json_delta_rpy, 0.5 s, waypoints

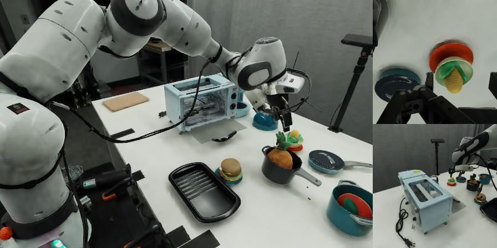R 800 -34 120, 32 -11 -94, 49 87 7, 72. Camera 101 -452 554, 45 74 -50, 84 -54 -4

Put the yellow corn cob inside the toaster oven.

{"arm": {"position": {"x": 31.6, "y": -11.8, "z": 0.5}, "rotation": {"roll": -6.5, "pitch": -3.6, "yaw": -1.5}}}
